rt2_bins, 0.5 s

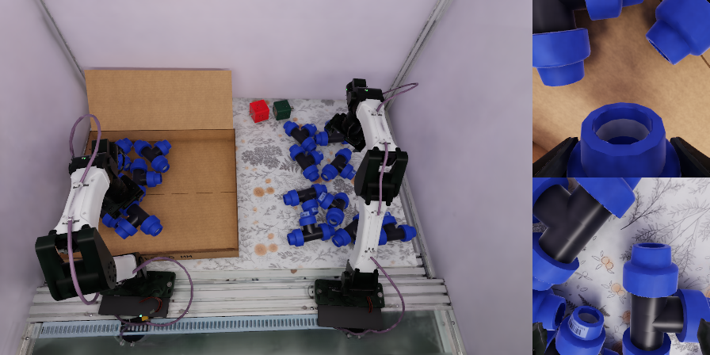R 484 -303 115, 14 -4 -99, -60 -80 -5, 92. L 196 354 113, 7 0 -100, 80 -59 5, 55. Camera -182 3 989, 50 -5 -87, 3 -100 7

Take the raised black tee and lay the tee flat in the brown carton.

0 127 126 127 127 129 128 0 126 128 128 129 130 127 146
